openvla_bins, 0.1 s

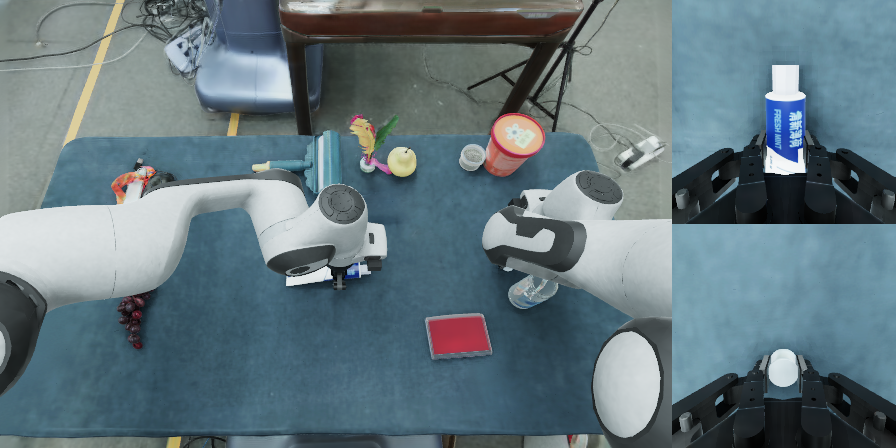R 400 87 876, 0 44 90, 100 1 -1, 25. L 5 104 867, -1 41 91, 3 91 -41, 33. Camera 856, 0 -41 -91

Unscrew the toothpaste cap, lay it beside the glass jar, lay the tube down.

128 128 128 128 129 127 1 128 128 128 128 128 128 1
